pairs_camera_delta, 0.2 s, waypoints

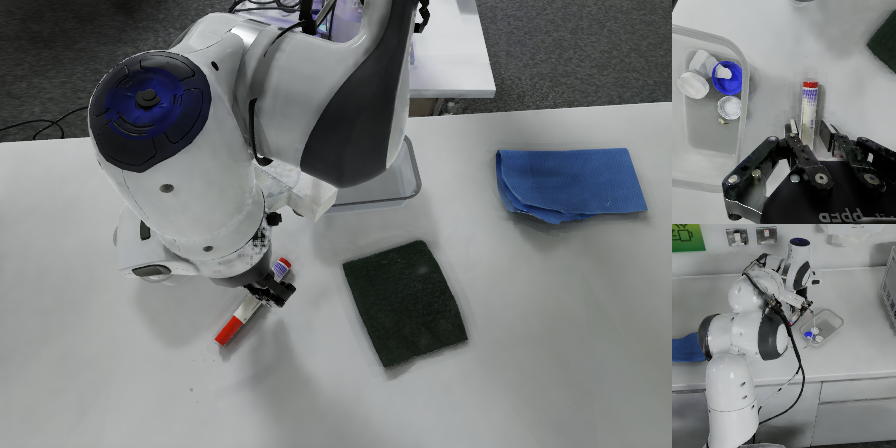R -102 79 542, 0 42 91, 81 53 -25, 34. Camera 552, 0 -46 -89

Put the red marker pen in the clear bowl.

position x=-3 y=+14 z=+8 rotation rx=-1.5 ry=+0.3 rz=-0.2 grip=+1
